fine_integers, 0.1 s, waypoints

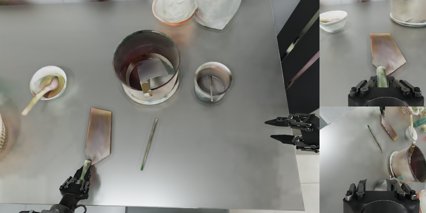R 474 -257 232, 26 66 -71, 63 44 64, 49. L 387 315 24, 79 -9 -60, -12 -99 -1, 23. Camera 320 -7 878, 32 7 -94, 1 -100 -7
47352,-25685,23236,-11346,-26494,-11879,4866,38747,31520,2394,27704,-1715,13754,2303

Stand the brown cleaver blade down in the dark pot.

47272,-25715,23189,-11426,-26423,-11920,4946,39762,30535,10394,28717,-347,12278,0
